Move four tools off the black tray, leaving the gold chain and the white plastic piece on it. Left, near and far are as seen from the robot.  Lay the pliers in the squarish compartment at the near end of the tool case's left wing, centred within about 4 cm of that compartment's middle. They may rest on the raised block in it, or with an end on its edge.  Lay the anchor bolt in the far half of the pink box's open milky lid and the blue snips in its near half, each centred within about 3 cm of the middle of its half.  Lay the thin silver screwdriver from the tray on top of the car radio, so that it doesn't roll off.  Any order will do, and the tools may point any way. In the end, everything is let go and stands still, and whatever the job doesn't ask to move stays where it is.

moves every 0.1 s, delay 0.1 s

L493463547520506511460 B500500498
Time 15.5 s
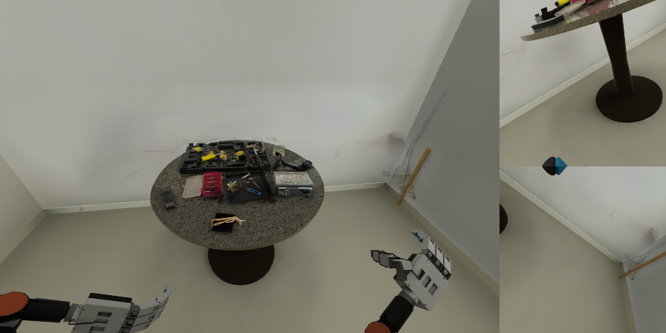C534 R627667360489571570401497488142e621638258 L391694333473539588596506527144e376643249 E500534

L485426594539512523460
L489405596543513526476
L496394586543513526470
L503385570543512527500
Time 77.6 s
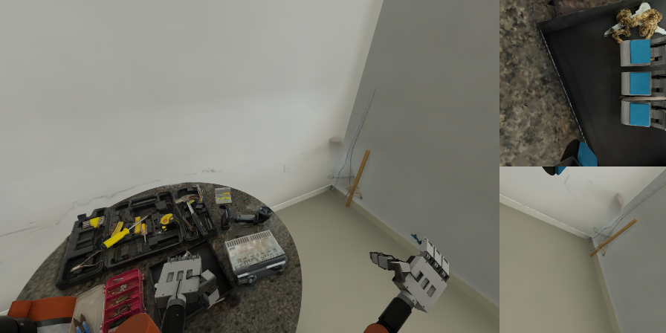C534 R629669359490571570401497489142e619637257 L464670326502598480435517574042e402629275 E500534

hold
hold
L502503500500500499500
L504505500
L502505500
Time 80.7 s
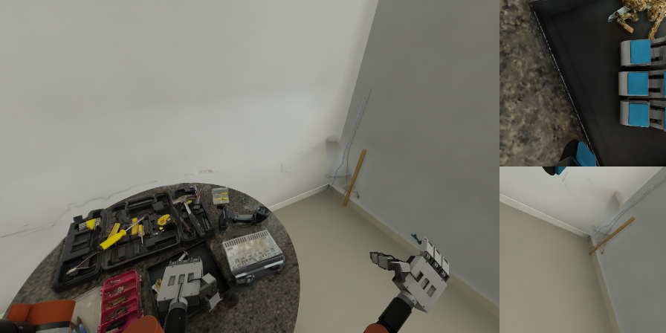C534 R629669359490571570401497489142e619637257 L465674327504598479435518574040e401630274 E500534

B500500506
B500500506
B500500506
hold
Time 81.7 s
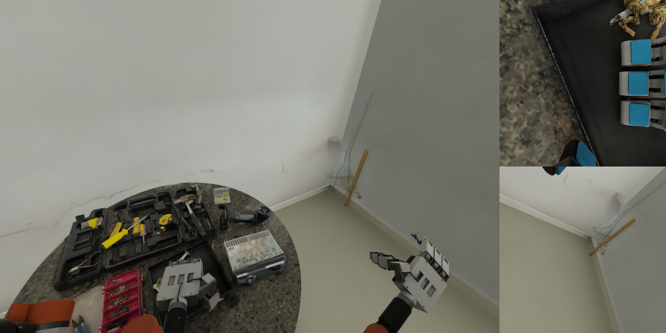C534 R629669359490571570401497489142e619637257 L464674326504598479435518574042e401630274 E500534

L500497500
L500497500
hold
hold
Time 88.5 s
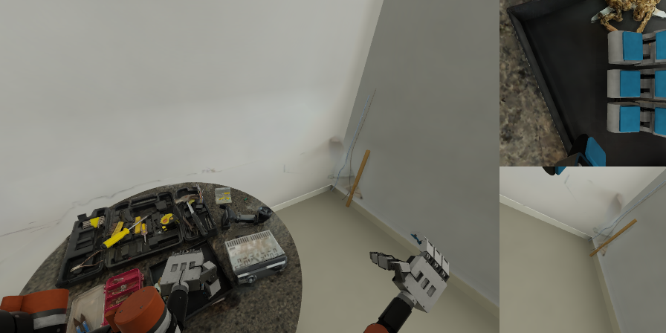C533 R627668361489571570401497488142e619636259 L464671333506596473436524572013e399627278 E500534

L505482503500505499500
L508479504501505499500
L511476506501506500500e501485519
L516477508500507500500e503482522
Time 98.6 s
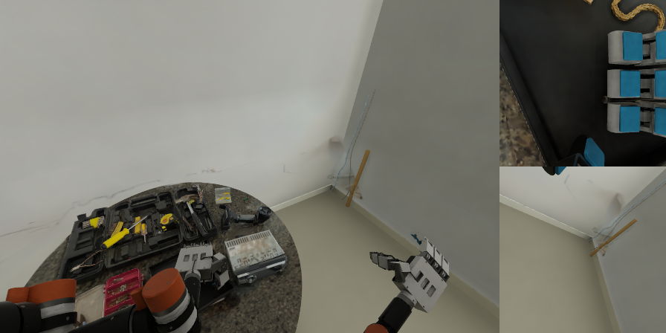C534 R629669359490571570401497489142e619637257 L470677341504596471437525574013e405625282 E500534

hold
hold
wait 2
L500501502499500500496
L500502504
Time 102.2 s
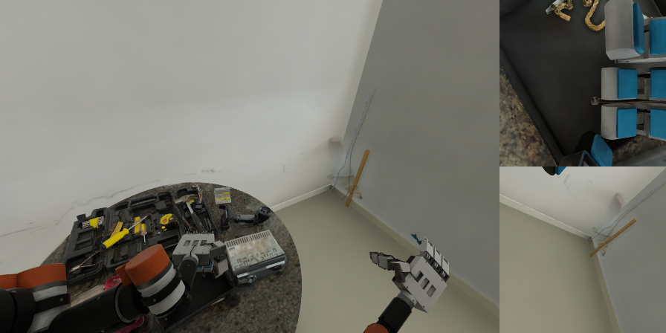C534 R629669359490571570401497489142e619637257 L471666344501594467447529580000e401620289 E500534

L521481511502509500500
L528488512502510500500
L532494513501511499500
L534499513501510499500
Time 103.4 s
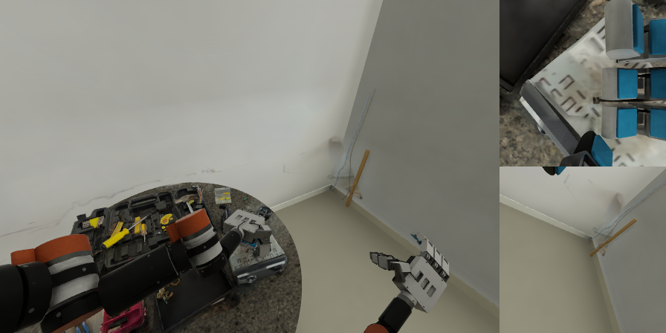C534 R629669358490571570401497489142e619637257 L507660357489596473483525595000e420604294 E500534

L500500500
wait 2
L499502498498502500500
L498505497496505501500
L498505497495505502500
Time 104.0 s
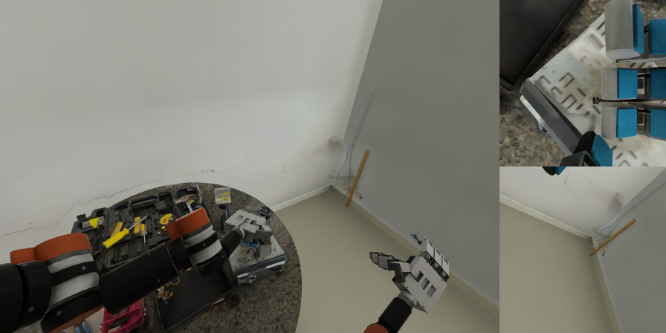C534 R629669359490571570401497489142e619637257 L507661357487595471486527595000e420604295 E500534

L498505497495505502500
L499503499498503501514
L499501500500500500509
L500500500
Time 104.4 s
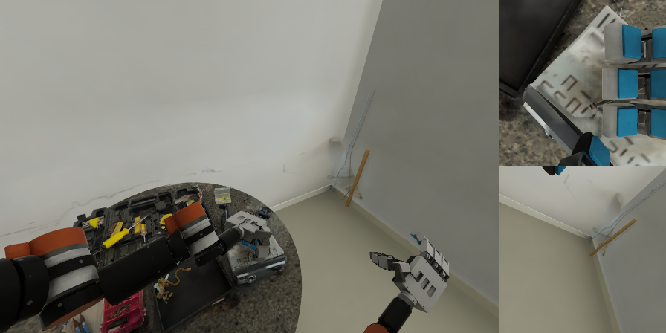C534 R629669359490571570401497489142e619637257 L507663356483593467491532594006e419602297 E500534

hold
hold
hold
hold
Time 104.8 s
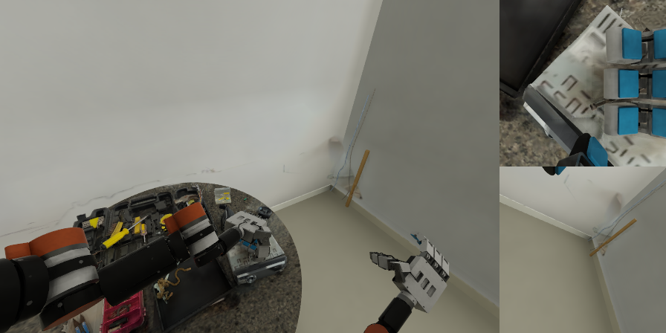C534 R629669359490571570401497489142e619637257 L507663356484593467491532594008e419602297 E500534

L499490500
L499479500
L488480501504503500500
L478484501507505500500
L464491501510507500500
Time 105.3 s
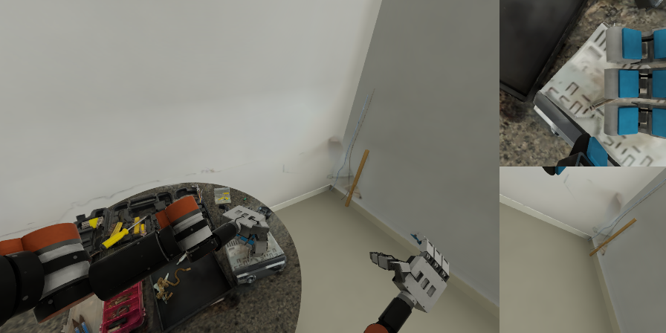C534 R629669358490571570401497489142e619637257 L504655356483594471494528596008e412602300 E500534

L455495501513510500500
L451498501514511500500
L451497501513510500500
L452499502513509501500
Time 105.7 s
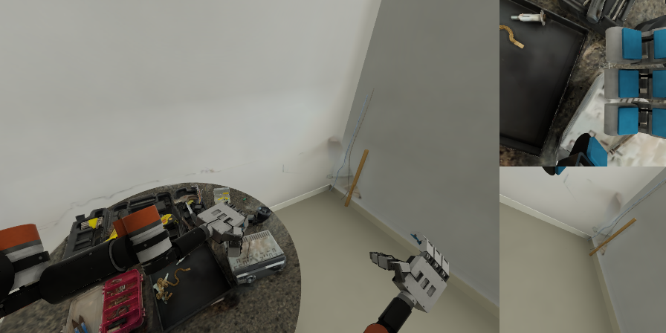C534 R629669359490571570401497489142e619637257 L485652356481598493509509599008e386606301 E500534

L452500503514510500500
L452504504513511500500
L453507505512511500500
L455510507512510500500
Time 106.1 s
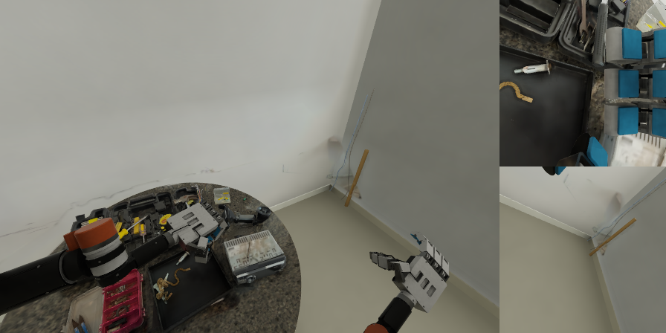C534 R629669359490571570401497489142e619637257 L465652358483597517525488596008e362607296 E500534

L454513509512510500500
L455514508512510500500
L456515508512510499500
L462518508510509499500
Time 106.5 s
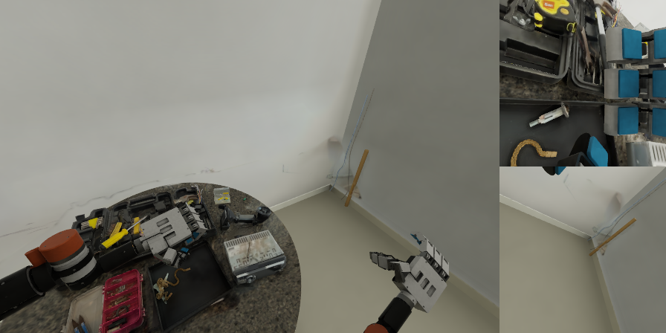C534 R629669359490571570401497489142e619637257 L447656362490592538541469586008e349613282 E500534

L467519508510508499500
L479519505505505499500
L489520502e506506498
L496519501
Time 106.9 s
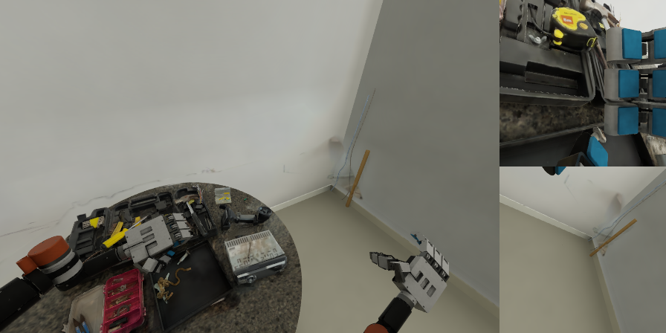C533 R627668361489571570401497488142e619636259 L434663364494587549548459578008e350621273 E500534

L499520500
L500511500
hold
hold
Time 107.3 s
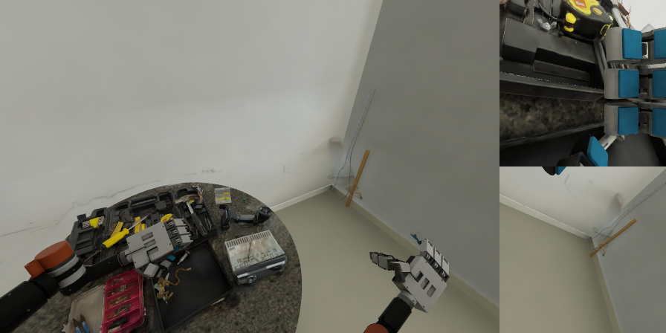C534 R629669359490571570401497489142e619637257 L435670364495587549549460577008e353624273 E500534

hold
L500504500501499500500
L500509500
L501511500501500499500
L501510500
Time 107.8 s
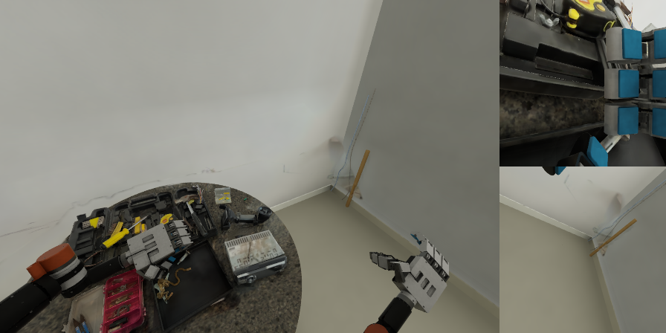C534 R629669359490571570401497489142e619637257 L435673364495586550549458577008e355625273 E500534

L504506500
L508501500
L510499500499500501500
L510500500498500502500
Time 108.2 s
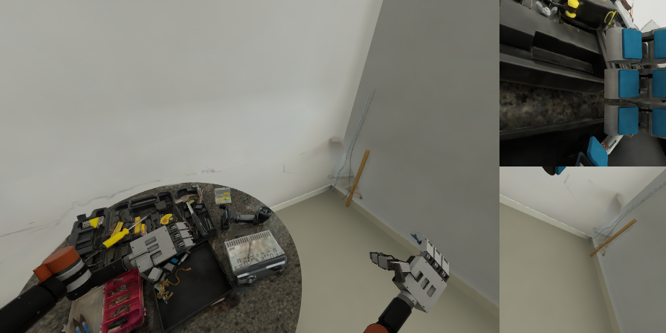C534 R629669359490571570401497489142e619637257 L437675364495586550549458577008e357627273 E500534

L510500498497500502500
L511499497496500502500
L511499497497500502500
L510499498
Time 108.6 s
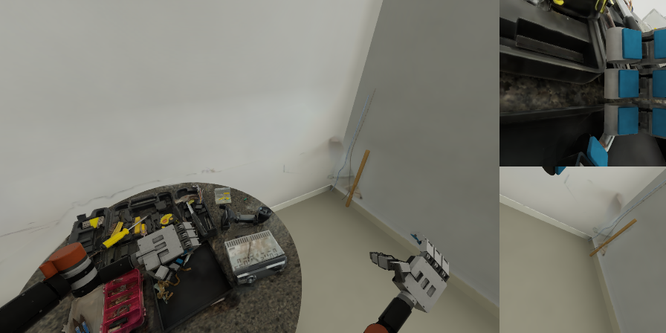C534 R629669359490571570401497489142e619637257 L442675364492589546549464579008e358625275 E500534

L510500499499501501500
L510500499
L510499500
L509500501
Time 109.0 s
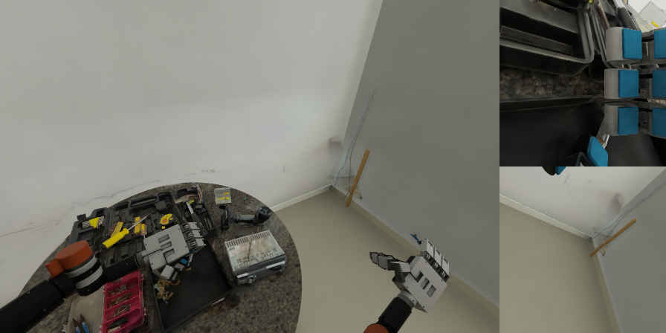C534 R629669359490571570401497489142e619637257 L446675363491589545550465579008e358625276 E500534

L505493500500499499500
L500485499
L501491504501497495500
L503497510502495490500
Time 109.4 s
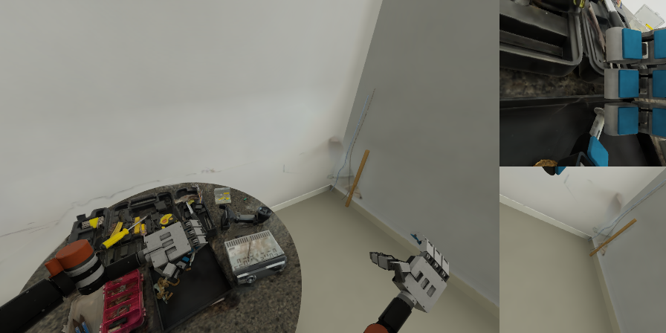C534 R629669359490571570401497489142e619637257 L448671364492589545548464580008e359625276 E500534

L504499511501494489500
L504500512501494489500
L502500507500497494500
hold
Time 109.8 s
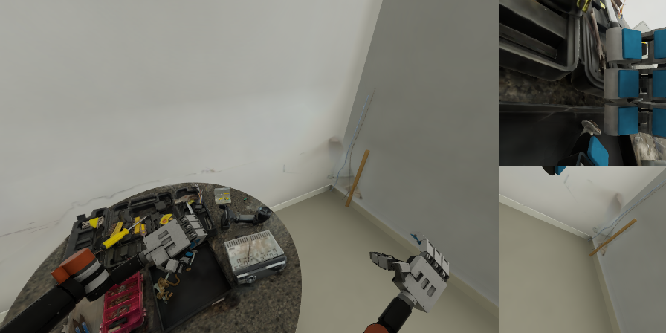C534 R629669359490571570401497489142e619637257 L449671368502588547536456582008e367631273 E500534

hold
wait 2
L496500501502500503500
L492500503503499506500
L492500504503499506500
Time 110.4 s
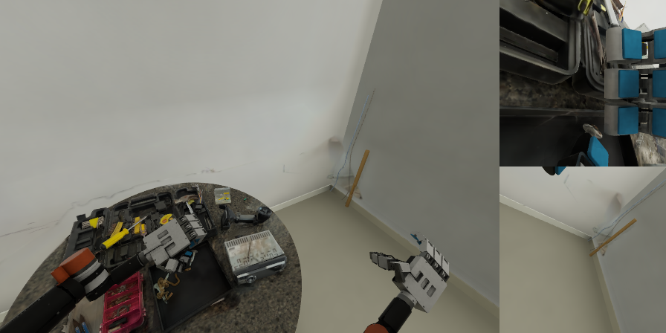C534 R629669359490571570401497489142e619637257 L448671369499588548537456582008e367631273 E500534

L492499504504500506500
L494503503503500504500
L496507502502500503500
L499508501
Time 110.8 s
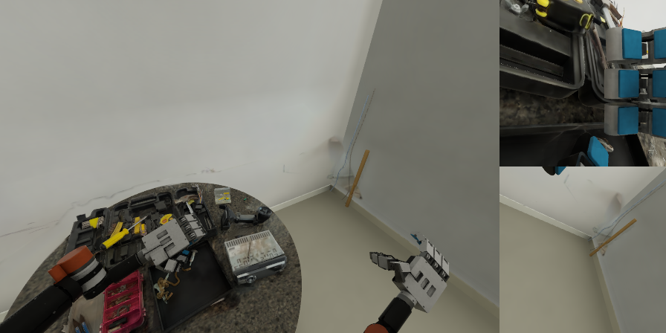C534 R629669359490571570401497489142e619637257 L445672370493585552540454580008e366630273 E500534

L500508500
L503505501e510505497
L506501501e511505497
L508499501
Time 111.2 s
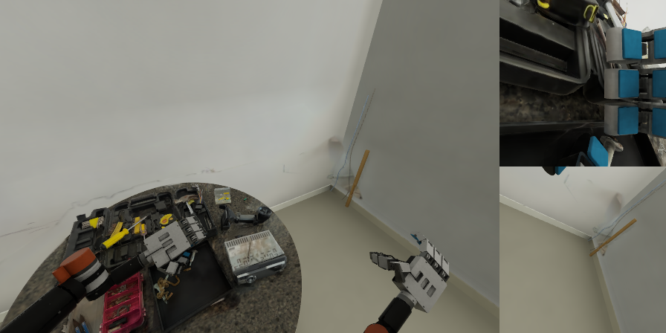C534 R629669359490571570401497489142e619637257 L446674371492585553540455579008e369631273 E500534

L508500501
L508500500
L508500499
L509500498
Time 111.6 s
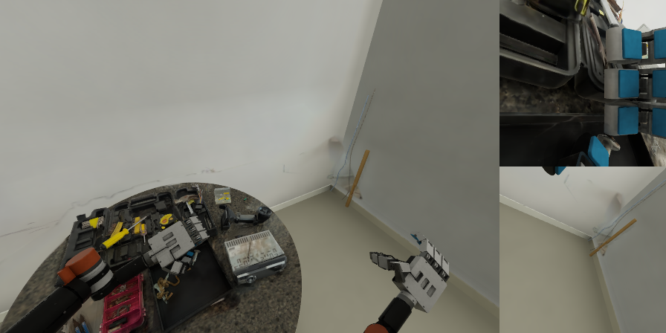C534 R629669359490571570401497489142e619637257 L449674371492585553540454580008e371632273 E500534

L509500497
L508500497
L507500498
L504500499
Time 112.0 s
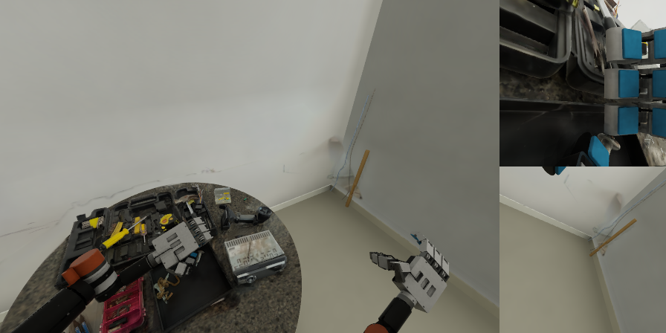C534 R629669359490571570401497489142e619637257 L453674370492585553540454580008e373633272 E500534

Le504503497
Le504503497
hold
hold
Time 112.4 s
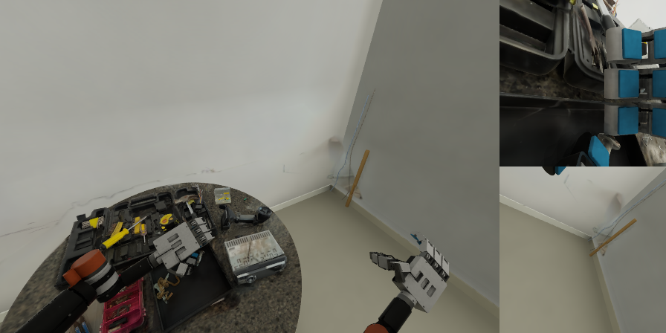C534 R629669359490571570401497489142e619637257 L453674370492585553540454579008e374633272 E500534

hold
hold
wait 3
L501499499500502500500
L502499499500504500500
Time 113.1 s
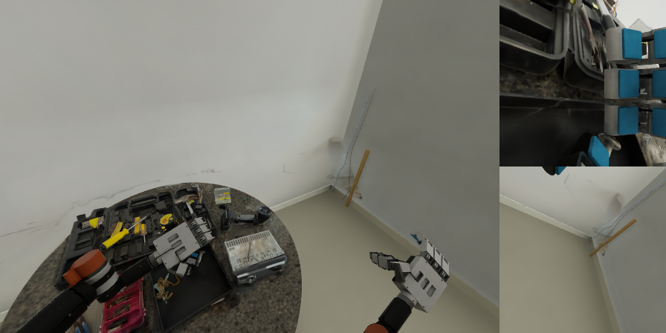C534 R629669359490571570401497489142e619637257 L453674369492585553541454579008e374633272 E500534

L503500499500505500500
L503500499500505500500
L503499499500505500500
L503499499500506500500
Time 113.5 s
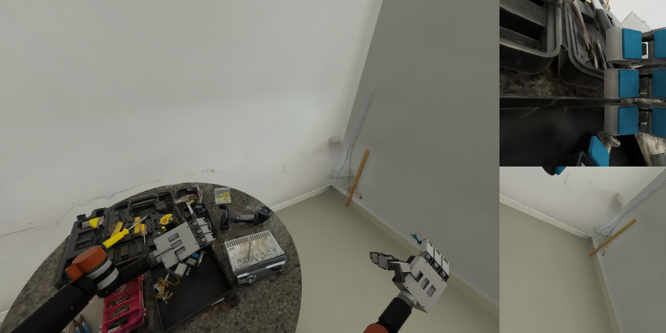C534 R629669359490571570401497489142e619637257 L454674369496585553546454576008e374632275 E500534

L503500499500506500500
L503499499500505500500
L502499499500505500500
L502500498500506500500
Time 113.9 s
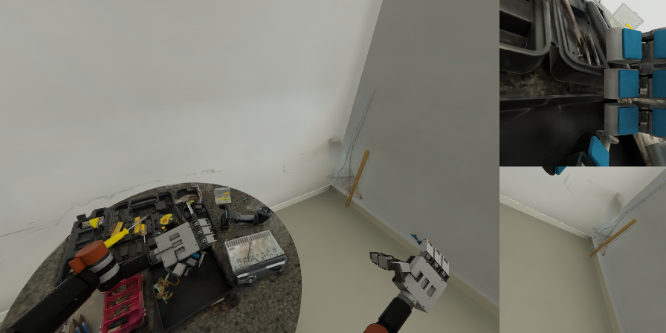C534 R629669359490571570401497489142e619637257 L456674368500585553552454572008e375629279 E500534

L503499499500505500500
L503499499500505500500
L503499497500506500500
L504499497500506500500
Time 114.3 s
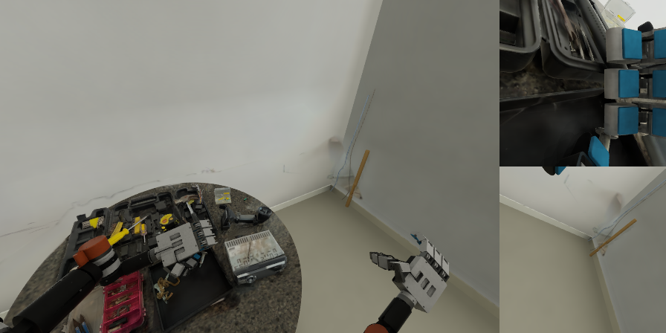C534 R629669359490571570401497489142e619637257 L457674367505585553558454568008e377627283 E500534

L505499495500506500500
L506499494500506500500
L506499493500506500500
L505499492500505500500
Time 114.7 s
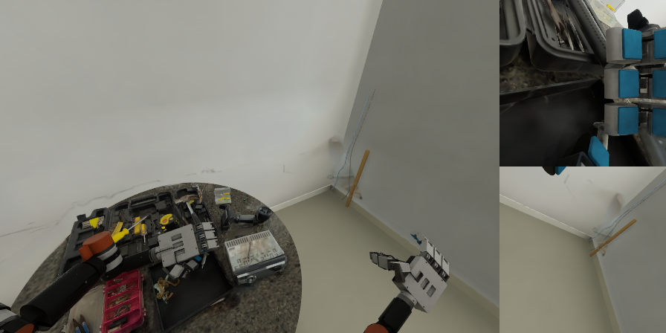C534 R629669359490571570401497489142e619637257 L459674365509585552564454562008e379624287 E500534

L505500491500504500500
L505500490
L505499490499502500500
L505500489499503500500
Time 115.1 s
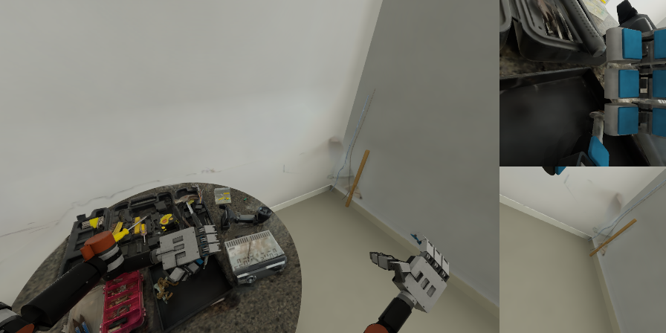C534 R629669359490571570401497489142e619637257 L462674361512585552566454559008e379624287 E500534

L503500494
L500500498
hold
hold
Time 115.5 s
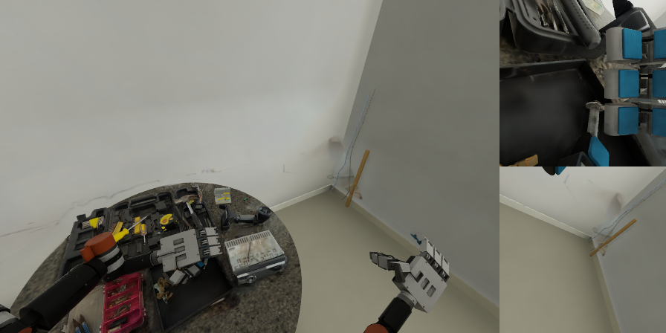C534 R629669359490571570401497489142e619637257 L463674359513585551567455558008e377625285 E500534

L499489497
L497479494
L497481493499496501500
L498486493497492501500
L499491492494489501507
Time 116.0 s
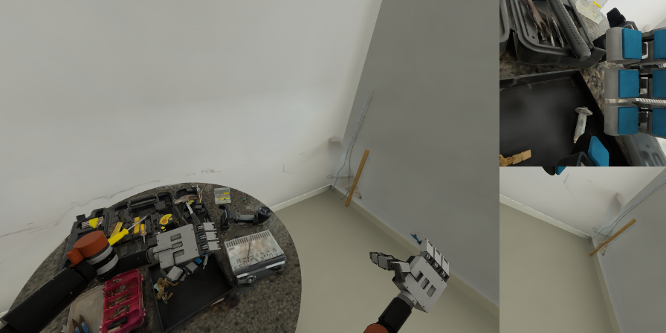C534 R629669359490571570401497489142e619637257 L462666358510586550564456563008e370626281 E500534

L500495493492485502507
L501496493493485503507
L501496493493485502500
L501495494493485502506
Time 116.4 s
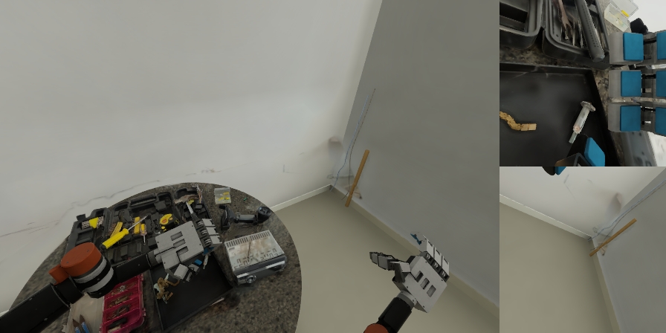C534 R629669359490571570401497489142e619637257 L462664356496591540548466581015e361626277 E500534

L501496493493486503505
L502496495493486503507
L502496496493485502505
L503497498493485501507
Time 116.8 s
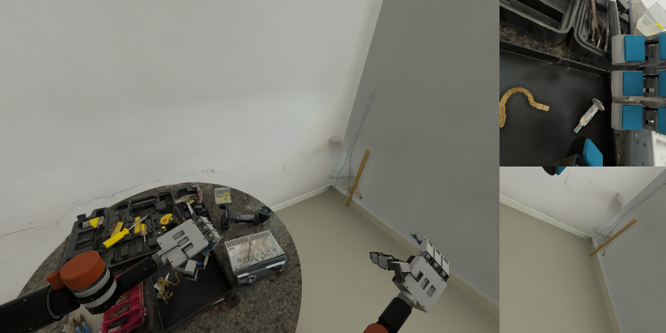C533 R627668361489571570401497488142e619636259 L460661354484595527526478594022e359617283 E500534

L504498499492485500506
L503498501492485498508
L503499502493485495506
L503501504493484495508
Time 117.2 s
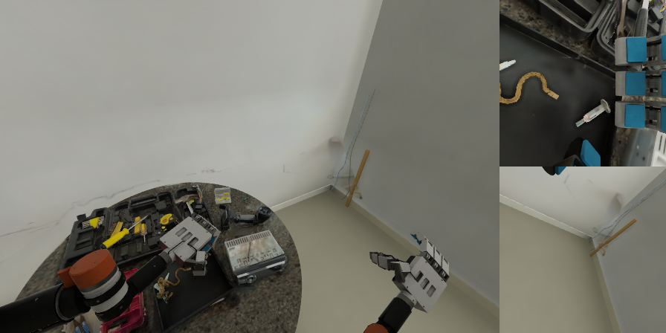C533 R627668361489571570401497488142e619636259 L460660355481598511502489599030e366617287 E500534

L504503505492485496507e525505503
L504503506493485495508e525502505
L503502507493485495506
L503504506493484496508
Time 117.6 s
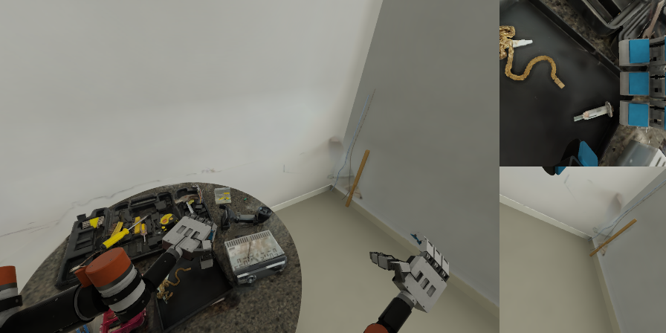C533 R627668361489571570401497488142e619636259 L461662357487599495476502597040e377621287 E500534

L503504506493484496507
L503509504495492497505
L502513504499498499500
L500508502
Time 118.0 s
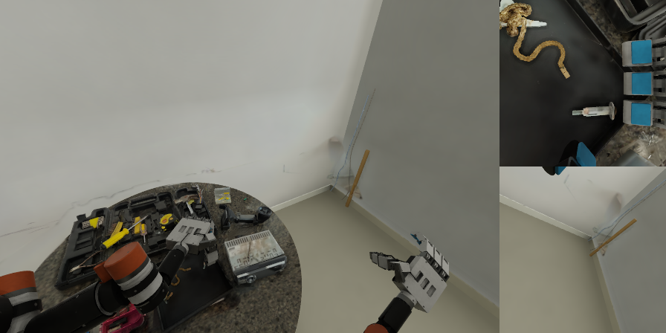C534 R629669359490571570401497489142e619637257 L464666359493599485461511592046e387624286 E500534

hold
hold
hold
L501504500
L501507498
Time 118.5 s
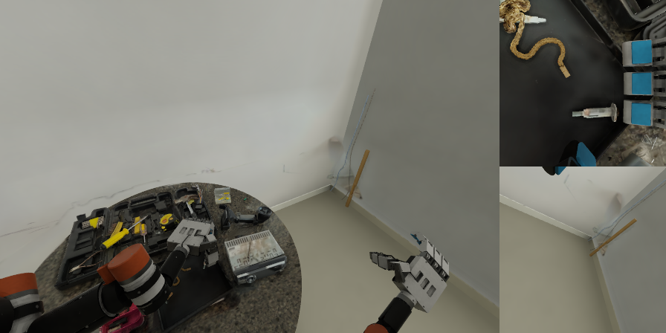C534 R629669359490571570401497489142e619637257 L464668359493599485461511591047e388625286 E500534

L500506496
L500503495
L499501492
L499501491
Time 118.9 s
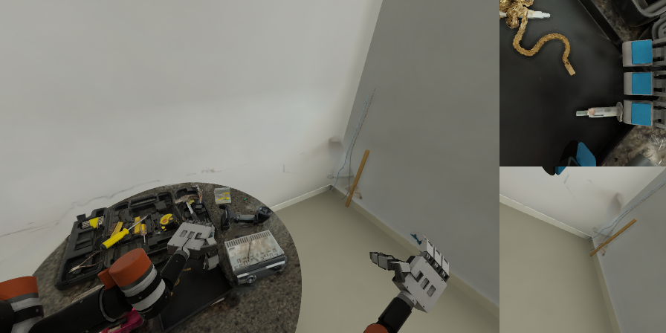C534 R629669359490571570401497489142e619637257 L464670357493599485461511591047e388626284 E500534

L499501490
L499501489
L498501488
L498500486
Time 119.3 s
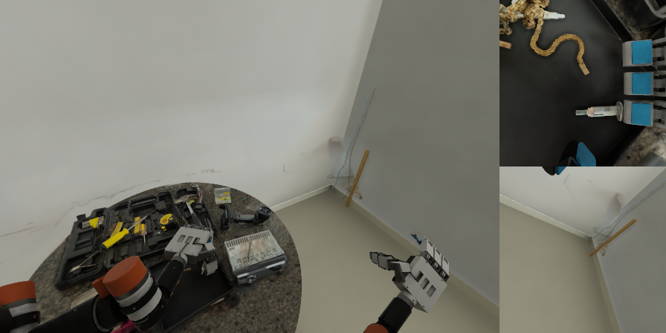C534 R629669359490571570401497489142e619637257 L463670353493599485461511591047e386627282 E500534

L498500486
L499501486e494498502
L499501486e495497503
L498499487
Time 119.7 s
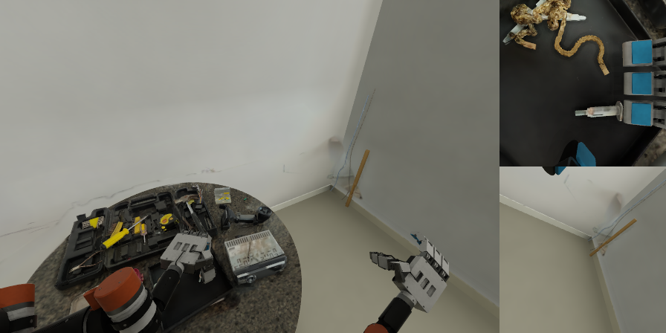C534 R629669359490571570401497489142e619637257 L462670346494599485461511591047e385628281 E500534

L498500487
L498500486
L499500492
Le499496505
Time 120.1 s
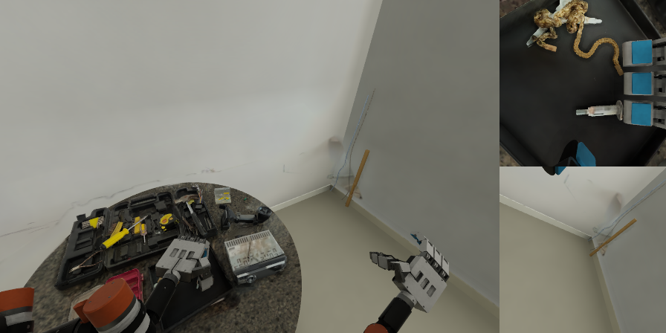C534 R629669359490571570401497489142e619637257 L461670341493599485461511591047e383628280 E500534

Le499496506
hold
hold
hold
